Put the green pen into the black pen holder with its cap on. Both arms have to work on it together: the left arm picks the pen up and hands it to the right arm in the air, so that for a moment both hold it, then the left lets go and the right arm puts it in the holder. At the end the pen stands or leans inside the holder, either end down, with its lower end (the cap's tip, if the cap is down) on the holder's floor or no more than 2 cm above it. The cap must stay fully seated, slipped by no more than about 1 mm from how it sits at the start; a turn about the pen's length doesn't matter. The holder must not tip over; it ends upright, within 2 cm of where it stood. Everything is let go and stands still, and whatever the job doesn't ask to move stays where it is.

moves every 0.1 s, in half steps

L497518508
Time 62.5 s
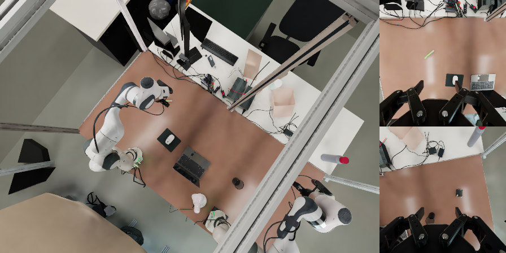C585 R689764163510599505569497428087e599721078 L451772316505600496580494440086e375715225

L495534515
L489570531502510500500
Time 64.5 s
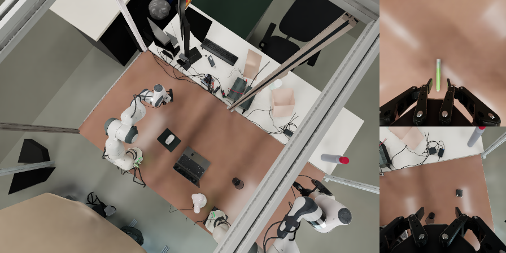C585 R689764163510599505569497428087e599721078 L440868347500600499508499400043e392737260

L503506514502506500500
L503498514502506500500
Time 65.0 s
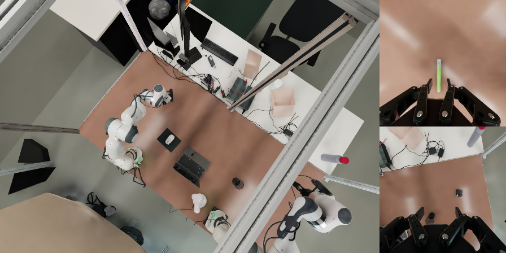C585 R689764163510599505569497428087e599721078 L440869348500600500507500400043e392738261

L503498510
L501500508
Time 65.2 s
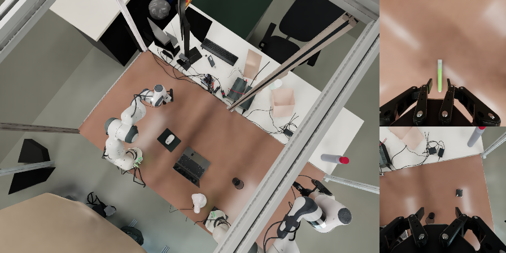C585 R689764163510599505569497428087e599721078 L441868348500600501506501400043e391738261

L500504504
L500504502
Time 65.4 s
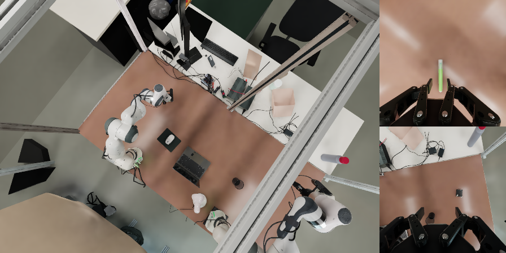C585 R689764163510599505569497428087e599721078 L441868349500600501505501400043e391738261

hold
hold
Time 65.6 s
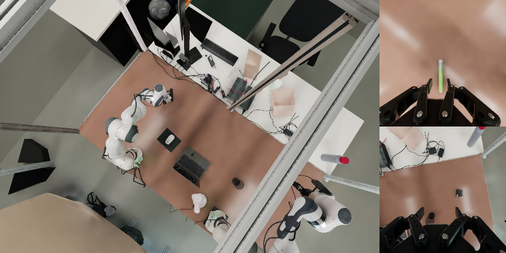C585 R689764163510599505569497428087e599721078 L441869349500600501505501400043e392739261

hold
L498498496
L498498496
L498498496
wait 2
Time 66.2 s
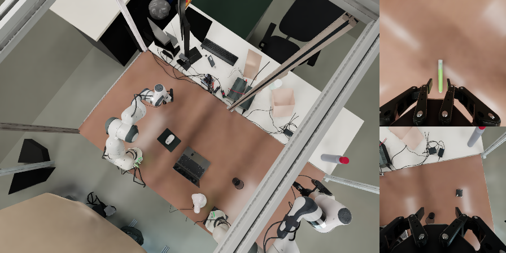C585 R689764163510599505569497428087e599721078 L441869349500600500505500400043e392739261

hold
L498512500
L496526500
L494546503
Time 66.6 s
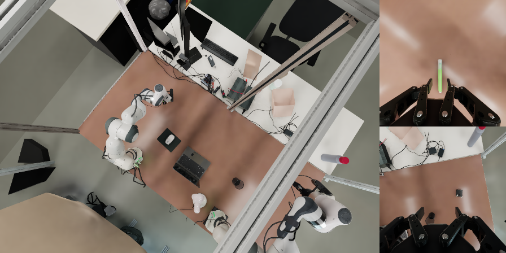C585 R689764163510599505569497428087e599721078 L440870348499600500505500400043e392739262

L494562503
L497564506
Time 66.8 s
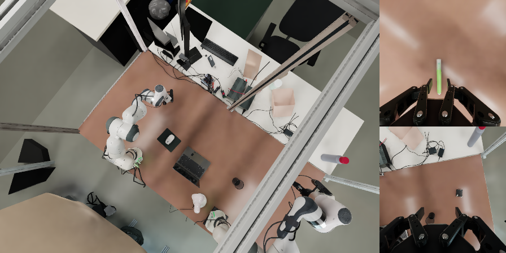C585 R689764163510599505569497428087e599721078 L440874348499600499505499400043e392741263

L499560510
L501546512
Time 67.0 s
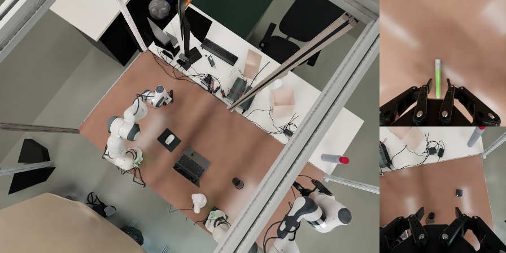C585 R689764163510599505569497428087e599721078 L440878347499600499505499400043e393743264

L503534514
L503522514
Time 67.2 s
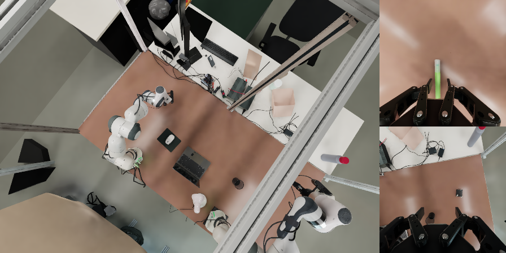C585 R689764163510599505569497428087e599721078 L440880348499600498505499400043e394744265

L503516512
L501510512
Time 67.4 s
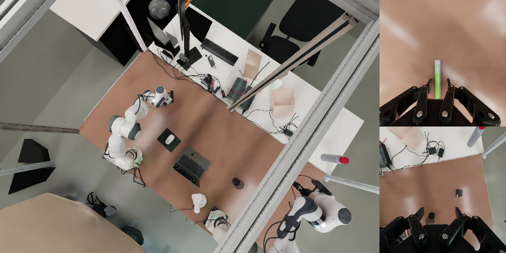C585 R689764163510599505569497428087e599721078 L440881348499600499505499400043e394744266

L501508512
L501508512
L501508512
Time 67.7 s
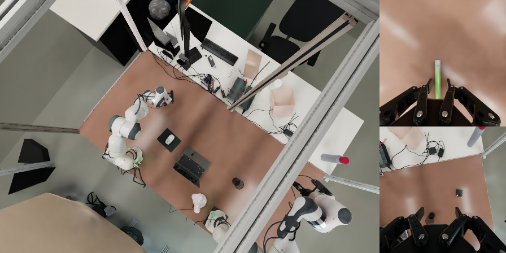C585 R689764163510599505569497428087e599721078 L440881348499600499505499400043e394745266

L501508510
L501508508
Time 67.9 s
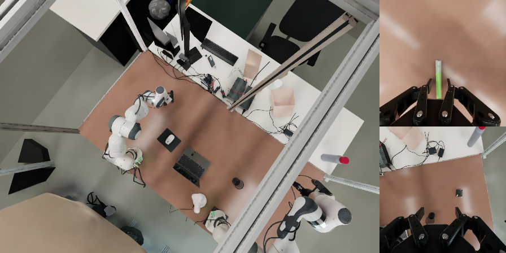C585 R689764163510599505569497428087e599721078 L440882348499600500505500400043e394745266

L501506506
L500502504
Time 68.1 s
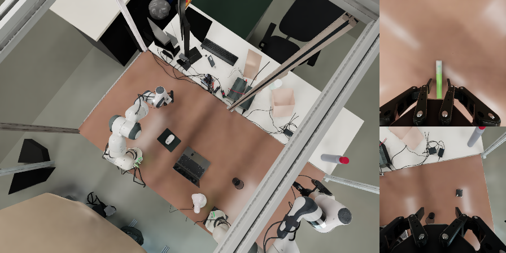C585 R689764163510599505569497428087e599721078 L440882349500600500505500400043e394745266

hold
hold
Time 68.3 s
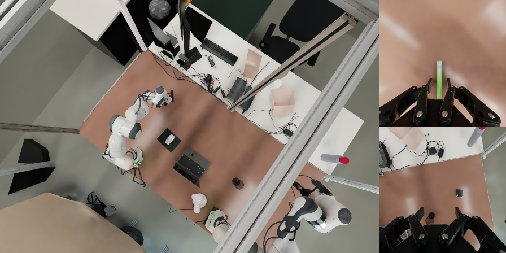C585 R689764163510599505569497428087e599721078 L440882349500600500505500400043e394745266

hold
hold
hold
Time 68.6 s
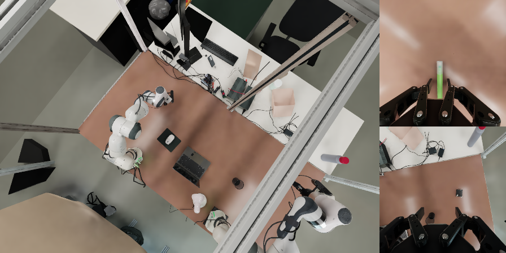C585 R689764163510599505569497428087e599721078 L440882349500600500505500400043e394745266

L498498498498500500460
L498498498498500500460
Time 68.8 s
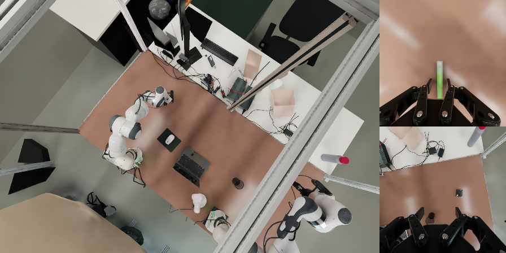C585 R689764163510599505569497428087e599721078 L440882349500600500505500400036e394745266

L498498498498500500460
L498500498498500500471
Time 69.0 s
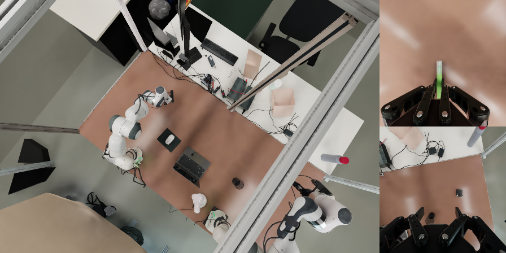C585 R689764163510599505569497428087e599721078 L440882349500600500505500400014e394745266

L500500498498500500485
L500500496498500500486
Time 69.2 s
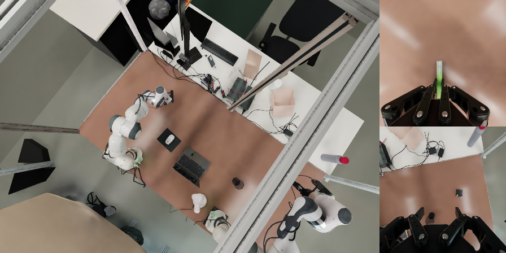C585 R689764163510599505569497428087e599721078 L440882349500600500505500400014e394745266

L500500496498500500486
hold
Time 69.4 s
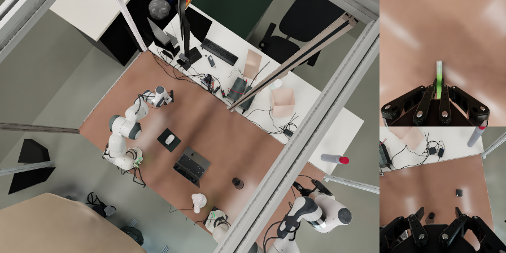C585 R689764163510599505569497428087e599721078 L440882349500600500505500400014e394745266

hold
hold
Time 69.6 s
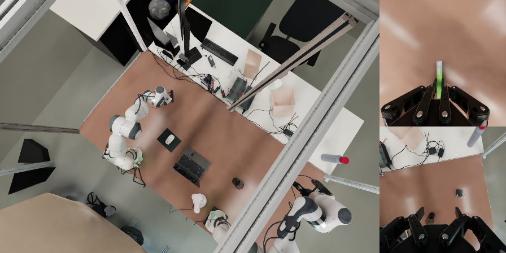C585 R689764163510599505569497428087e599721078 L440882349499600500505500400014e394745266

hold
R487504507 L502480500
R472508517 L502462500
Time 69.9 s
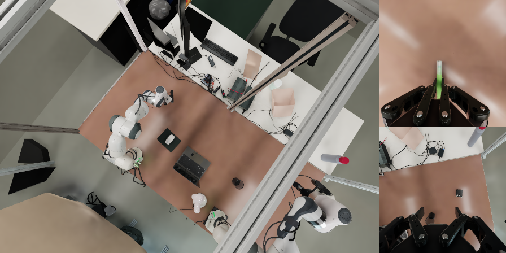C585 R689765164510599505570497428087e599721078 L440882349499600499505499400014e394745266

R443514534500494500500 L504422498
R418518547500488498500 L505384491
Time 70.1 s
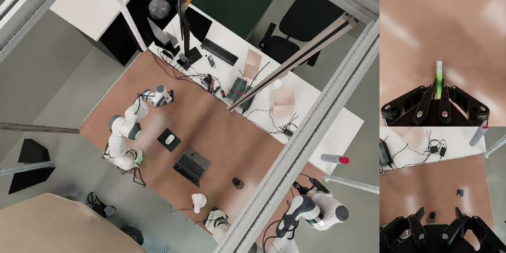C585 R685766167509600505571497430087e599721079 L440878350499600499505499400014e393744266

R394524559500474498500 L521348472502482498490
R374526563498462498500 L539326450502466498490
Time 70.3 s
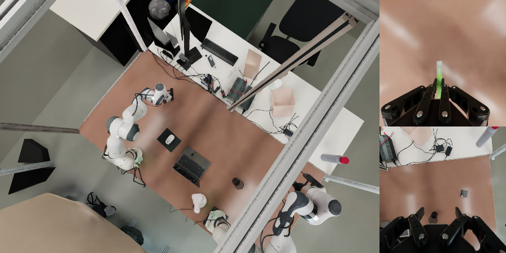C585 R678768173508600505576498435087e597720079 L441868351499600500508500400014e392740262

R366524560500450500500 L566340421502442498490
R365524556502440504500 L586364395500424498490
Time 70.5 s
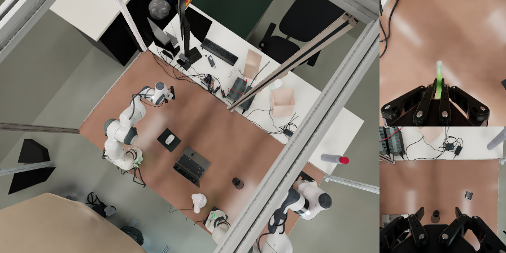C585 R667771179506600506583498445087e594720080 L446856347499600500522500402014e391735257

R367524554507436509500 L600406375500414498490
R367526556511434513500 L603436369500408498490
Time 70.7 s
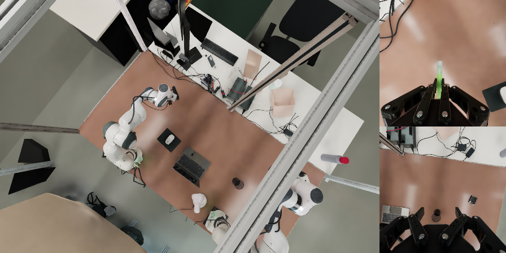C585 R658773185503600507591500459087e593719080 L455848339499600500542501409014e392731251

R366526560516434516500 L601456371495406494490
R364526562518434518500 L600464375491406489490
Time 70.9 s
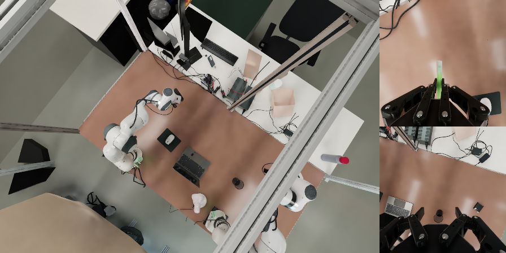C585 R648776190497599510597505476087e591719080 L464846330500600499561500421014e394729247

R362524563520434516500 L596464381484408486490
R362524565522434516500 L591462386480408482490
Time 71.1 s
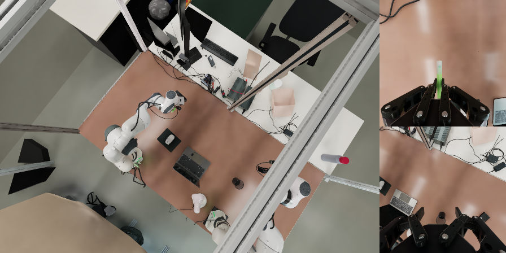C585 R638778196491599513599510493087e590719081 L473844322504600496577494437014e396728245

R364524566526436515500 L591460386476408480490
R364526568526436515500 L593458386474410481490
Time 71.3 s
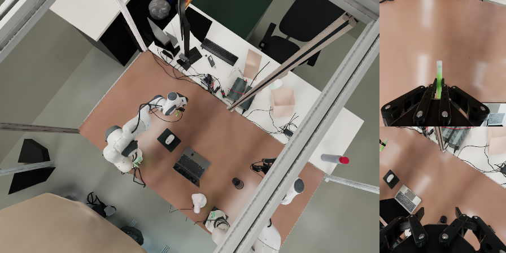C585 R627781201484597516598514510087e589719081 L481842315510599492589487456014e397728243

R366526568528436513500 L594458382470410483490
R367528572529436511500 L596458381468412485490
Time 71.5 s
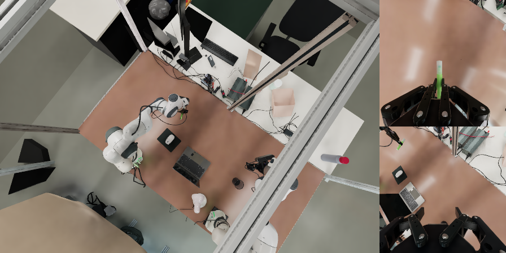C585 R617783206478596519595516527087e588719082 L488839307516598487595481477014e397727241

R367530578533438511500 L598458381465412488490
R370532580533438511500 L598458383463412488490
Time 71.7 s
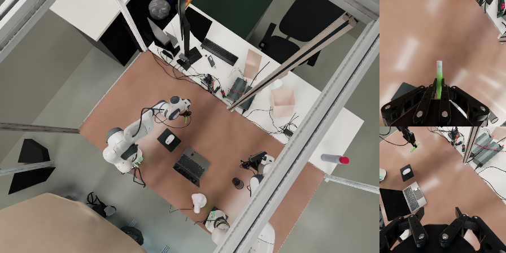C585 R607785212472593522589516544087e587720083 L497837298522596482597477499014e398727239

R370532580535440510489 L601460387461414490490
R372532582537440510489 L601460391459414492490
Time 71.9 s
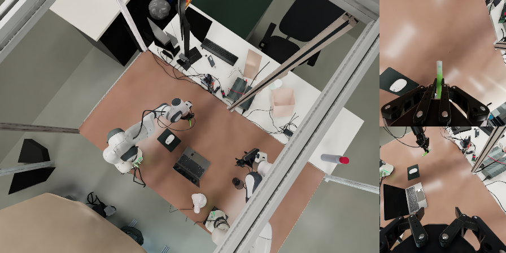C585 R597787218467591525580513558081e587720086 L505834290528593477595476522014e399727237

R372536584537444510478 L601460393457416494490
R374538584539448508488 L604460395453416497490
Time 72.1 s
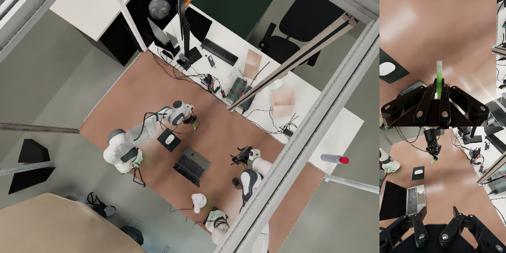C585 R587790224461588528570509570070e587722089 L512832282534590473588479543014e400727236

R376544583533458507478 L608458394451418497490
R376550581527468507488 L612458394447420497490
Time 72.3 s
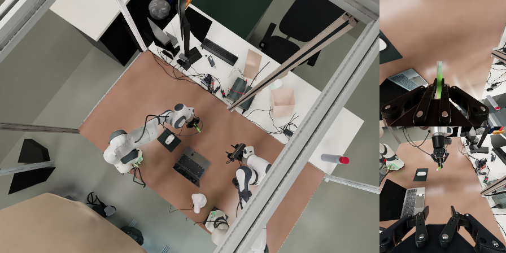C585 R577794229457585530562504578059e587724092 L520829274540586469578485561014e401726234

R385552576517482506478 L612460398453434497490
R395552575511490505488 L613466404457446496490
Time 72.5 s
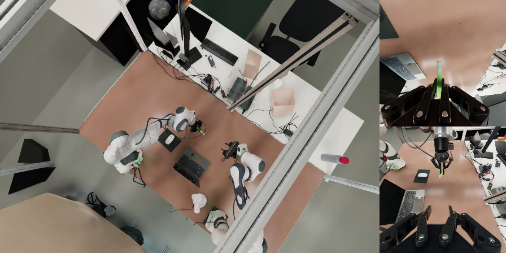C585 R568799234455584531559502581047e586726096 L528825265546582465568493573014e403727233

R417544567507494505489 L602474419471464495490
R434538563504498504500 L592482434479474496490
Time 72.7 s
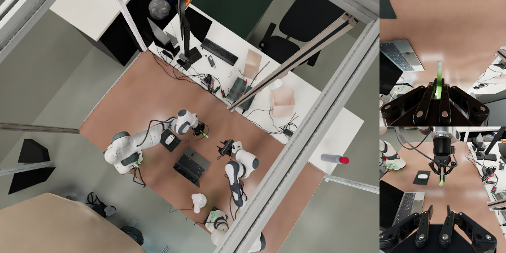C585 R561804237453583531557501582042e585728099 L534823258549579463563497578014e404727232

R457526553 L574490456488482497490
R473518545 L559494470492486497490
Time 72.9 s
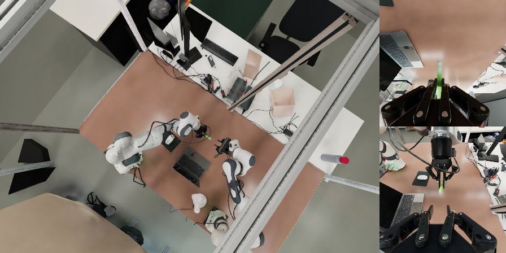C585 R558807240452582531556501583042e585730102 L539822254550578462561499579014e406728231

R485504534 L541496486494488499490
R495496525 L528498495496488498490
